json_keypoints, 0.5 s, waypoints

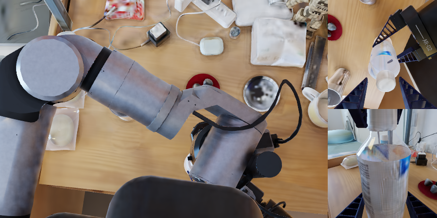R 203 -72 96, 56 83 -7, 83 -56 0, 61. L 204 -71 200, 0 0 -100, -94 -34 0, 52. Camera 144 0 1119, 16 2 -99, 13 -99 0
{"right": {"points": [135.9, -171.0, 104.6, 169.3, -49.1, 96.5, 236.2, -94.2, 96.4]}, "left": {"points": [204.6, -70.3, 319.8, 170.4, -82.9, 199.9, 238.4, -58.2, 199.8]}}

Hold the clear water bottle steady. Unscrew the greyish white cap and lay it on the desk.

{"right": {"points": [135.9, -171.1, 105.1, 186.5, -60.9, 97.0, 219.0, -82.8, 96.9]}, "left": {"points": [202.4, -69.8, 320.7, 192.5, -73.8, 200.8, 211.3, -66.8, 200.7]}}
